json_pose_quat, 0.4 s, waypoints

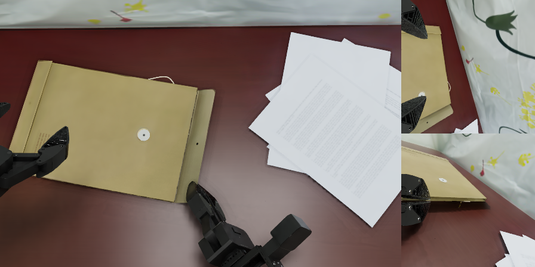R 328 100 26, 76 50 -43, -5 -61 -79, 1. L 371 335 226, 76 -22 -61, -27 -96 1, 92. Camera 155 68 890, 31 4 -95, 11 -99 0
{"right": {"position": [0.328, 0.100, 0.026], "rotation": [0.392, -0.820, 0.202, -0.364], "gripper": 0.001}, "left": {"position": [0.371, 0.335, 0.226], "rotation": [0.065, 0.888, -0.122, 0.439], "gripper": 0.092}}

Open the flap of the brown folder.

{"right": {"position": [0.324, 0.101, 0.022], "rotation": [0.392, -0.822, 0.201, -0.361], "gripper": 0.016}}
